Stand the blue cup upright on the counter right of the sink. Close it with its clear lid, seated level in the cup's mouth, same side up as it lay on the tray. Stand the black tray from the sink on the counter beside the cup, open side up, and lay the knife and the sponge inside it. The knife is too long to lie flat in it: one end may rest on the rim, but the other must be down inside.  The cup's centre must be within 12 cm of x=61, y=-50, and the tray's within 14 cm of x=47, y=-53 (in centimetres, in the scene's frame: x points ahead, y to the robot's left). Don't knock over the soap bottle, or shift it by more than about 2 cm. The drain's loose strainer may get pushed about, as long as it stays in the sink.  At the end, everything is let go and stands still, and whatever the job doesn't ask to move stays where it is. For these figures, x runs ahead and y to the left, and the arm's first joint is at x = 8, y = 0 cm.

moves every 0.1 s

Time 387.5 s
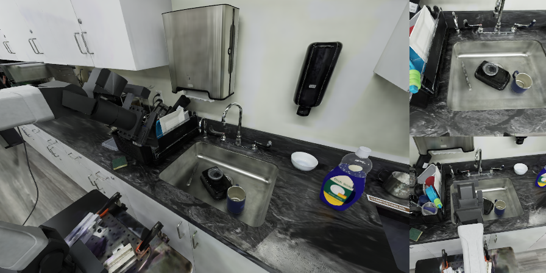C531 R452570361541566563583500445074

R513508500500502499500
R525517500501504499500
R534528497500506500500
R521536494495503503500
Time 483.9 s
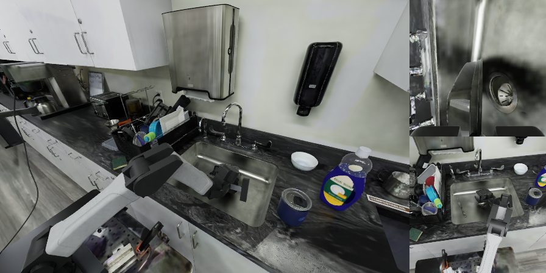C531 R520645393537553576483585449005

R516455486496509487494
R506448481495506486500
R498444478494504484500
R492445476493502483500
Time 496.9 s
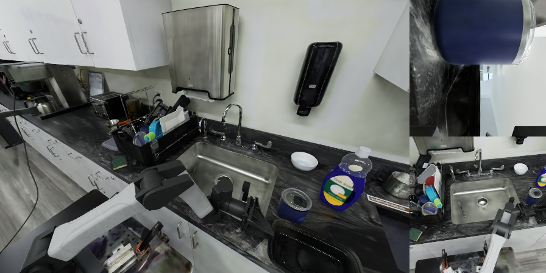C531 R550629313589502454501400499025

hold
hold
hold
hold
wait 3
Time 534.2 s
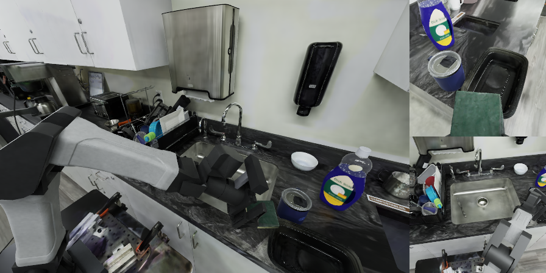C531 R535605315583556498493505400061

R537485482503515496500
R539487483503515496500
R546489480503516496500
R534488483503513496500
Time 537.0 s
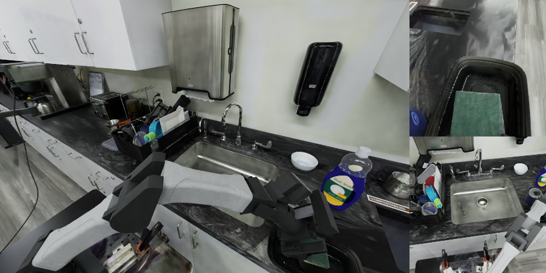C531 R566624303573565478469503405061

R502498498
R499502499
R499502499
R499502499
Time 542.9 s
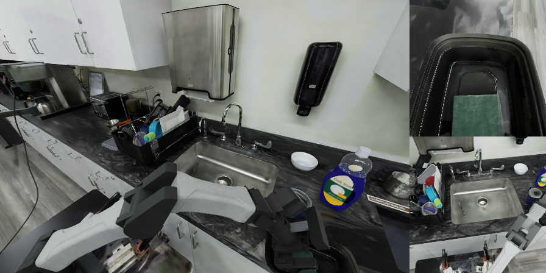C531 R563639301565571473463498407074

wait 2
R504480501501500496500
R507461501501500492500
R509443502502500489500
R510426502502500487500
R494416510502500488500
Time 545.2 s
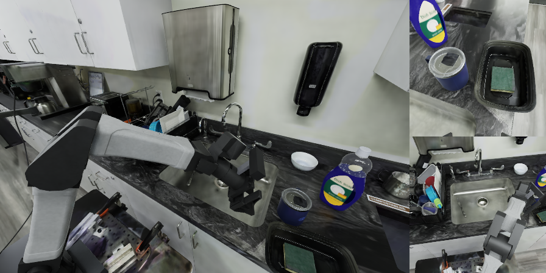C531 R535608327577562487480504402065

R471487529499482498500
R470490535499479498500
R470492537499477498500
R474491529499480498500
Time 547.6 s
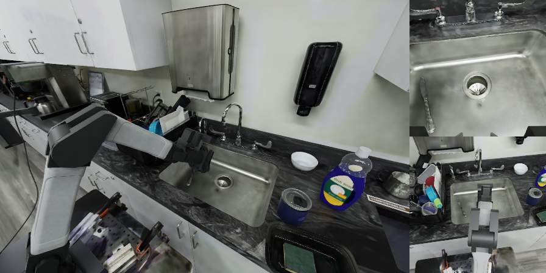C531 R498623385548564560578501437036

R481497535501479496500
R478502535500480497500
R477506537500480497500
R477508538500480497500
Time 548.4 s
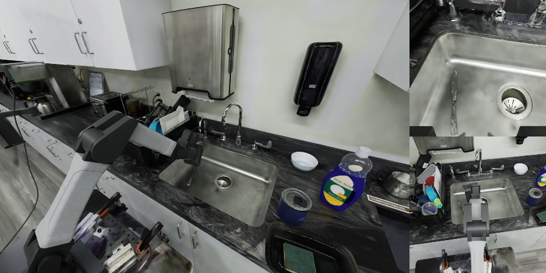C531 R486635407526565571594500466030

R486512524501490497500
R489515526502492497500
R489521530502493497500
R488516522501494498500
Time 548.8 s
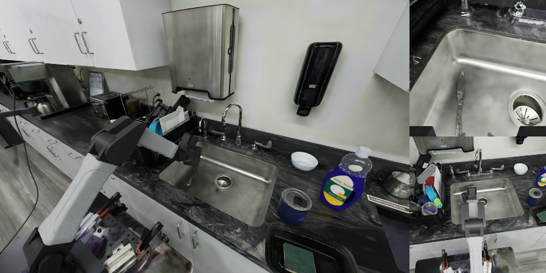C531 R483643414522565573596500471030

R488518521501496498500
R492518524502497497500
R493522528502498497500
R493517519
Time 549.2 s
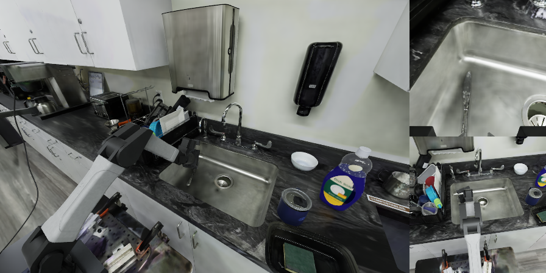C531 R480653420519564574597500475030

R492519514
R496516513
R498515514502501498500
R497513511
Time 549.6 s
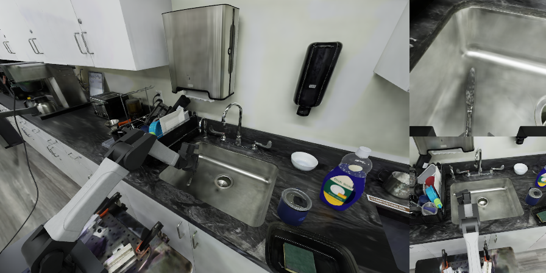C531 R479661423519565574597500475030

R496510508
R498507507
R499504507502500497500
R499502507
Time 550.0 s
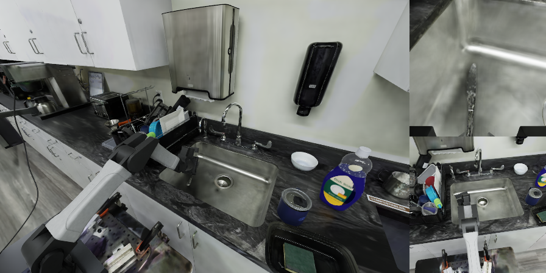C531 R478666423520564574597500475030

R498502507
R497502507
R497502507
R498501506
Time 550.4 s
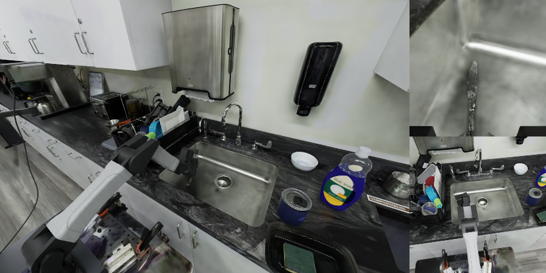C531 R478669424520564574597500475030

R499498506
R499495506
R500493506
R500492507
R499492506
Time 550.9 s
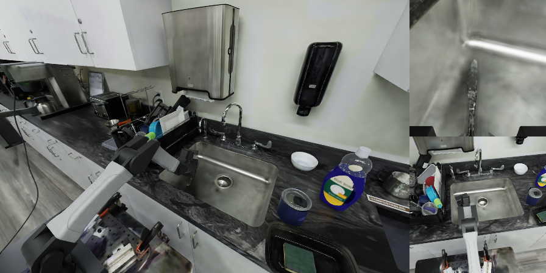C531 R478670424520564574597500475030

R499493506
R499494505
R500494504
R501494503
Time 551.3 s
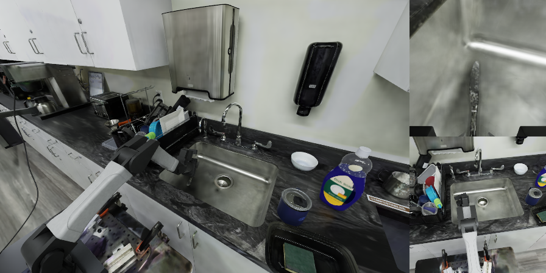C531 R477670425520564574597499475030

R502495502
R502495501
R501495501
R501496501
R501496501
R501496501
R501496501
R501496501
R501496501
R501496501
R501497501
R501497501
R501497501
R501497501
R501497501
R501497501
R500500500500500501500
R499503498
R499504498499500501500
R499507496
R498509495498500501500
R498511495
R497513493497500501500
R496516492497500502500
R496517492497500502500
R495520491496500502500
R494523489496500502500
R494524489496500503500
R493527487495500503500
R493529486495500503500
R493530486494500503500
R491533484494500504500
R491536483494500504500
R491537483493500504500
R490539481493500504500
R490542481493500504500
R489542480493500504500
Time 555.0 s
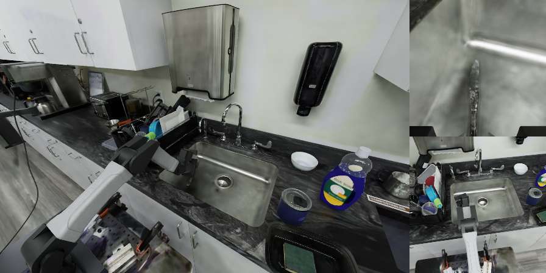C531 R477671424520564574597499475030

R489543480492500504500
R489542480492500504500
R489541481493500504500
R489541481493500504500
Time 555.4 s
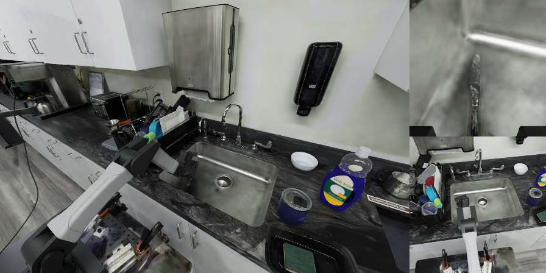C531 R476674423520566573597499475030

R489541480493500504500
R489540481493500504500
R489540481493500504500
R489541480493500504500
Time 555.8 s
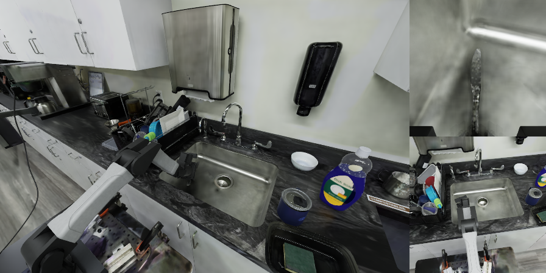C531 R475676422519567572597500475030

R488541480493500504500
R489539481493500504500
R500500500500500500500
hold
R499502499
R499502499
R499505498
R498508496499500501500
R497510495
R497511495498500501500
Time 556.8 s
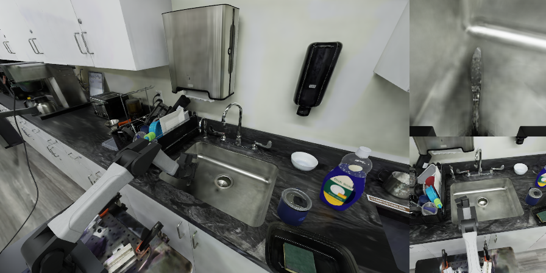C531 R475676422519567572597500475030

R497512494498500501469
R497512494497500501469
R496512494497500501484
R496512494498500501489
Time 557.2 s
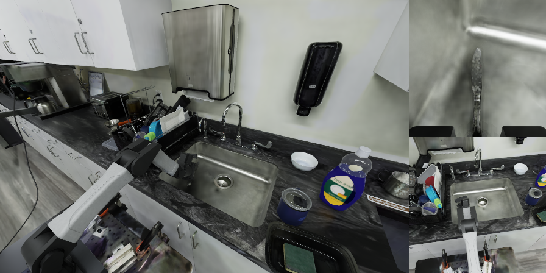C531 R475676422519567572597500475012

R497512494498500501489
R497512494498500501489
R497511494
R497511494
R497511494
R497511495
R497510495
R497510495
R497510495
R497510495
R497510495
R497509494
R500496500500500500490
R503483506502500499490
R506468509504500498490
R509454513506500497490
R509435506506501497490
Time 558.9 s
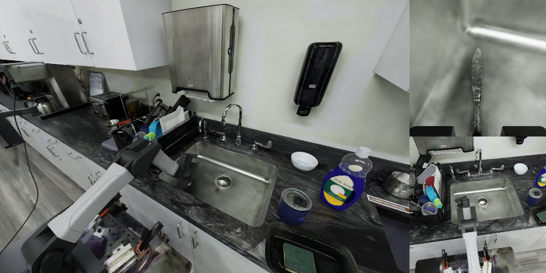C531 R475676421519567572597500475012

R510415500505501497490
R513417506507501496490
R516426517510501494490
R515424503508502495490
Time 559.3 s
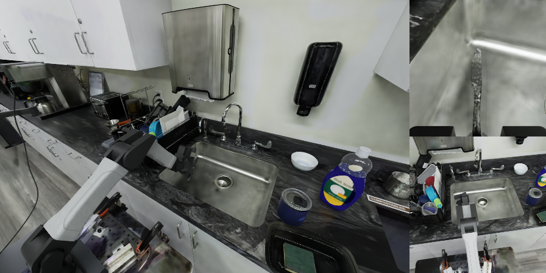C531 R474664420519567572597500475012

R510420484504502498490
R511428487504502498490
R517414489507504496490
R515428496508503495490
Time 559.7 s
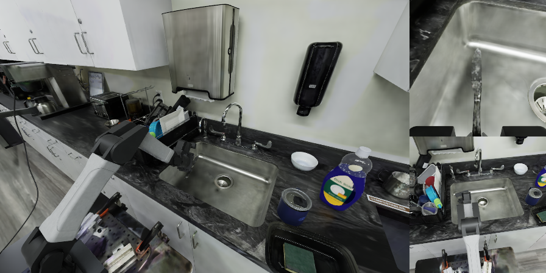C531 R475652413520570569596501472012

R512425485505504497490
R514422474505508497490
R514433478505507497490
R520426476506510496490
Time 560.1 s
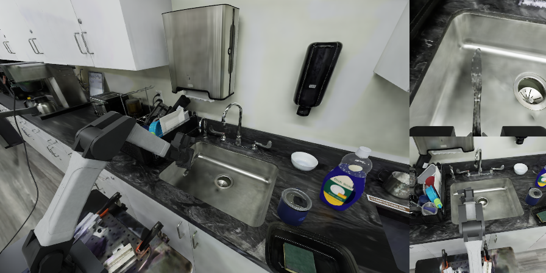C531 R476639405523571567594501467012

R523427466506515496490
R524427453505520497490
R522438468506516496490
R522444472506516495490
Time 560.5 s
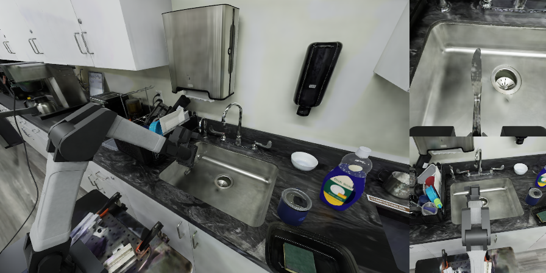C531 R482626393534571562588500452012

R519452471505516496490
R517455464504518497490
R520451462505519496490
R524448461506520495490
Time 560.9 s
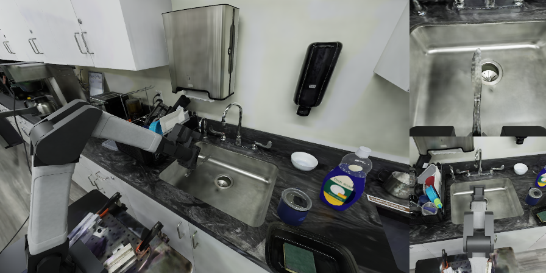C531 R486621383543572555579499439012

R523447462506520495490
R521449462505520495490
R520452460505520496490
R520454460505519495490
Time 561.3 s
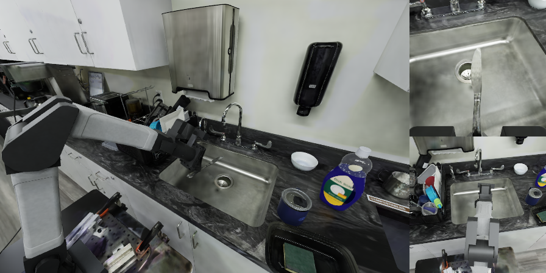C531 R492613371554571545566498425012

R521455459505520495490
R521456459505520495490
R521457460505519495490
R523458460505519494490
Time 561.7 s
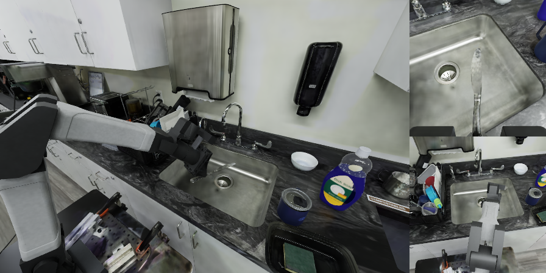C531 R498609359561572533551497414012

R525457461505520494490
R526455463505519493490
R530453465506519492490
R535450466507519490490
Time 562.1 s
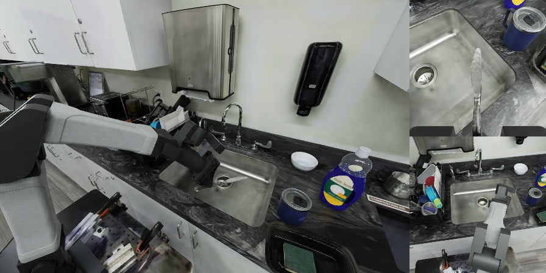C531 R504607346564574519533495406012

R535450467507519490490
R535456466506519491490
R534461466505519492490
R535467466504519493490
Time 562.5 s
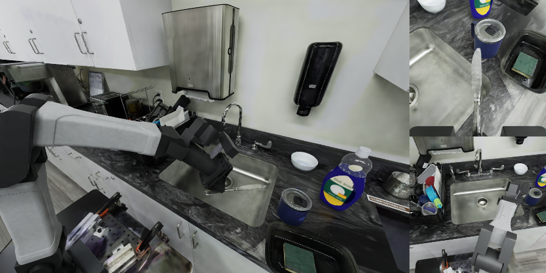C531 R514601334569572507515496401012

R535475465503519494490
R535480464502519495490
R534481463502518496490
R526478475503513495490
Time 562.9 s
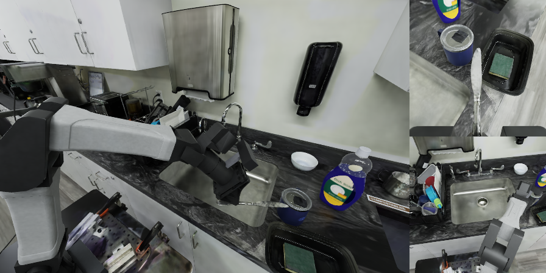C531 R523602323569572494497495400012

R528479476503513494490
R531482476503513495490
R536485473503514496490
R537493472504514497490
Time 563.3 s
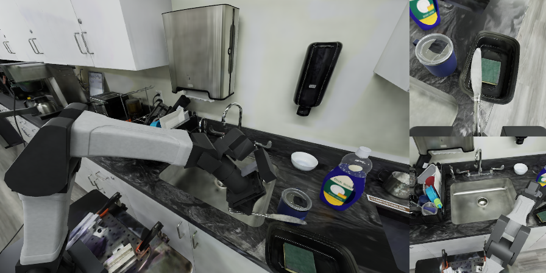C531 R531604316566573485484495401012

R538497475504512498490
R533497483504509498490
R532501489505506498490
R532502493505504498490
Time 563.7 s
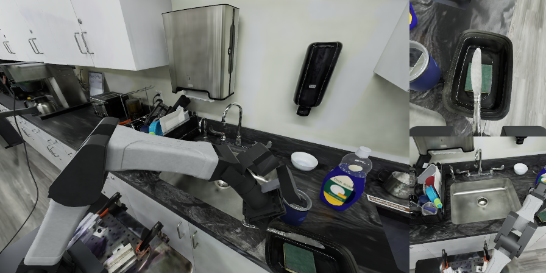C531 R541612310561576480475495403012

R529499495505503498490
R525498496506502499490
R523495497506501498490
R523491498506501496490
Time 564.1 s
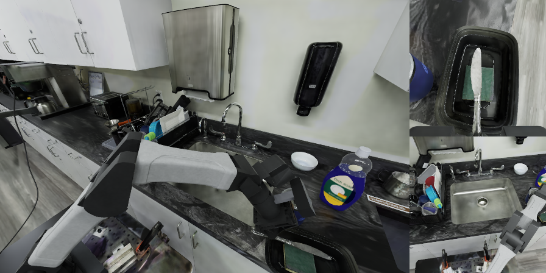C531 R547619308558579480473495404012

R520489499505501496490
R516487499505501496490
R515486499504500496490
R514485498504500495490
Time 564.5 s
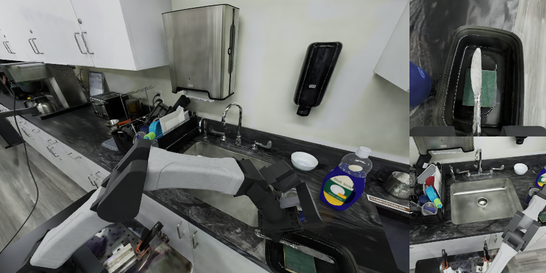C531 R550622308557580480473496404012

R514485498504500495490
R514485497504500495490
R516485497504500495490
R514483498504500495490
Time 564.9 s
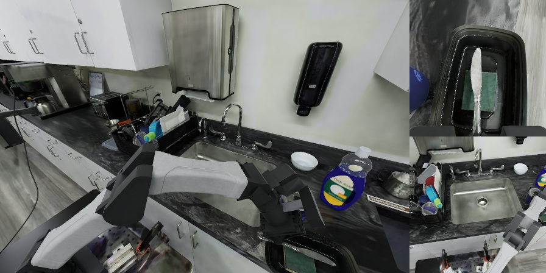C531 R552624307556580481472497404012

R511481499503500495490
R509479499503500495490
R509478500503500495490
R509478500503500495490
R509479500503500495490
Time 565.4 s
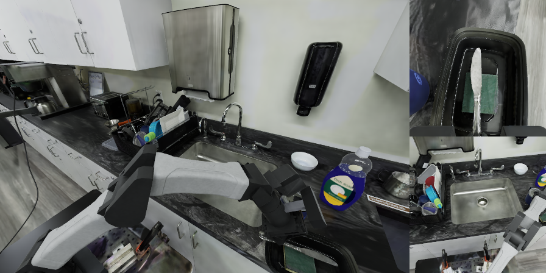C531 R553623307557580481472498404012

R507482499503500496490
R504486499502500497490
R503488499
R502489501
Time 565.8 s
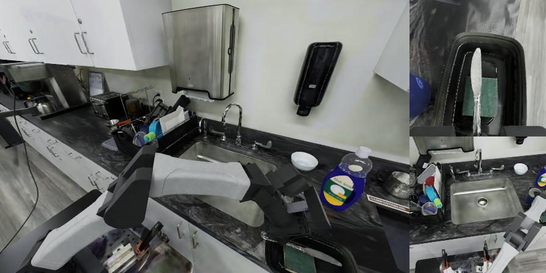C531 R554622306558579482472499404012

R502489502
R501489501
R501489501
R501490501
R501490501
R501491501
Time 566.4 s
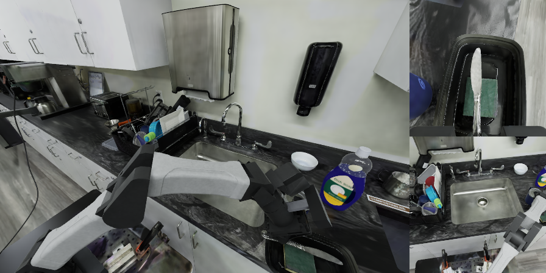C531 R554621307559579483472500404012

R501495501
hold
R499502500
R499503500
R499503500
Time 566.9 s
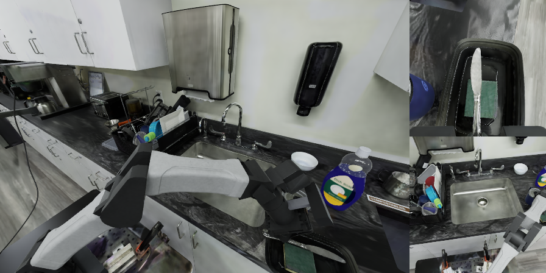C531 R554619307560578483472501404011

R499503500
R499503500
R499503499
R499503499
R499503500
R498506500
R498509500499500502490
R497511499
R496514499499501504490
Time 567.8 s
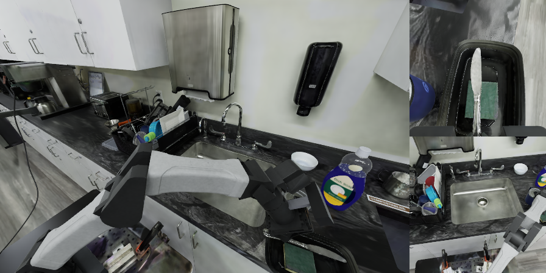C531 R555619307561578483472501404011

R495517498499501504490
R496518498499501504490
R496520498499501504490
R496522498499501505490
R495524498499501505490
R495526498498501505490
R495529498498500506490
R494531498498500506490
R494533497498501507490
R493536497498501507490
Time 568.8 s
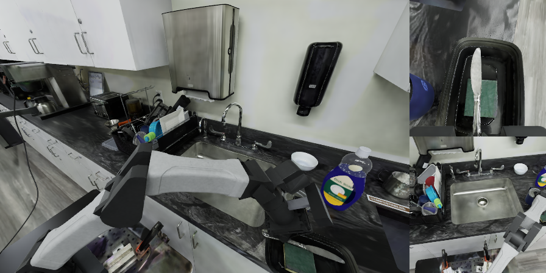C531 R554619307560578483472501404011

R493537497498501507490
R492539497498500508490
R492542497498500508490
R491543497498500508490
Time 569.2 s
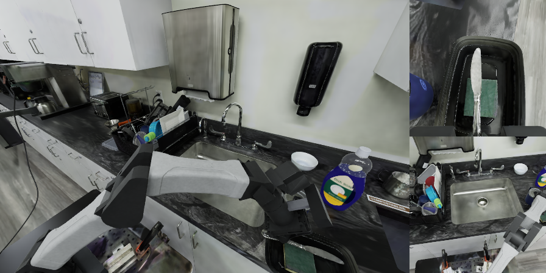C531 R554620307559579483472500404011

R491544497498501509490
R489545497498501510490
R489545497498500510490
R490543497498500509490
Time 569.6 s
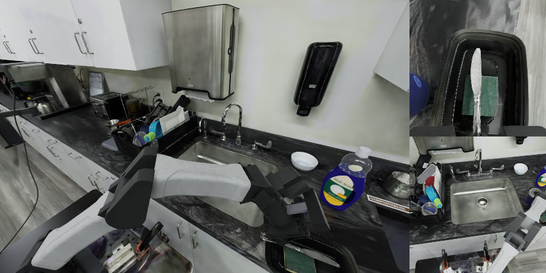C531 R553624306557580482471499404011

R490539498498500508490
R490538498498500508490
R490541498498500508490
R489543497498500509490
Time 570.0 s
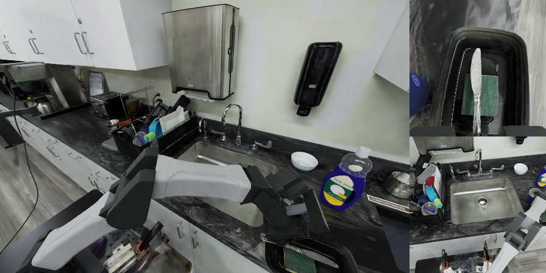C531 R553625306557581482471499404011

R489544497498501509490
R488544497498500509490
R488544497498500509490
R489542497498500509490
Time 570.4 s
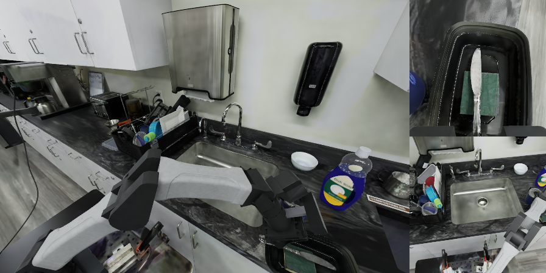C531 R553628306555581482471498404011

R488544497498500509490
R488545497498500509490
R500500500500500500490
hold
R499502500
R500502500
R500502500500500500519
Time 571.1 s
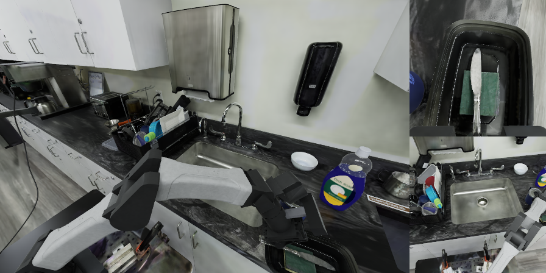C531 R553628306555581482471498404012

R500502500500500500519
R499502500500500501517
R498503499
R499503500
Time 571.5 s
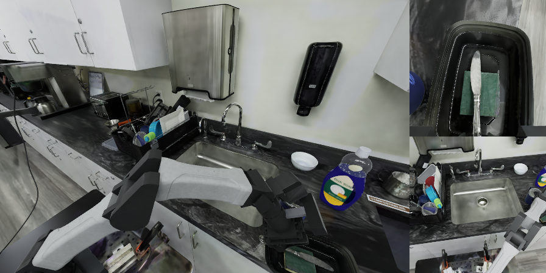C531 R553628306555581482471498404030

R499502500
R499502500
hold
hold
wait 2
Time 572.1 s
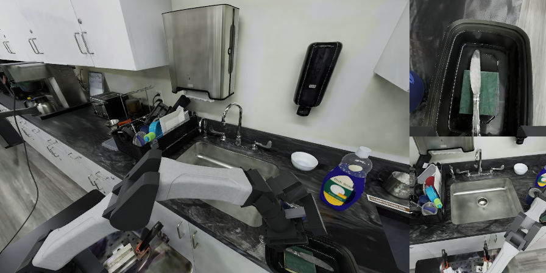C531 R552628306555582482471498404030

hold
R500502500
R500503500
R500503500
R500503501
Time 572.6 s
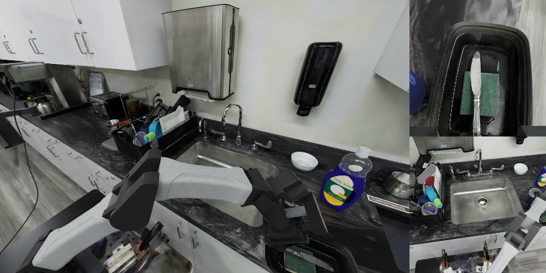C531 R553627306555581482471498404030

R499504500
R498505500
R498505500
R498505500
R498505500
R498505500
R499505500
R498505500
R499505500
R498505499
R499505499
R498505500
R498504500
R498505500
R499504499
R498504499
R498504500
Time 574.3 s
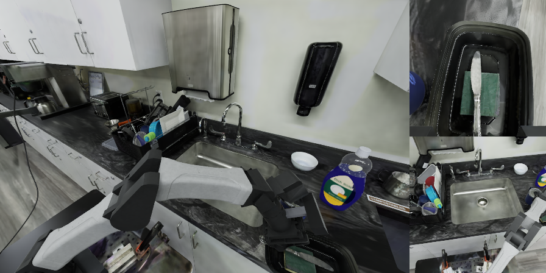C531 R553628306555582482472498404030

R499502500
hold
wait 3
R503481501501500496500
R505463501501500492500
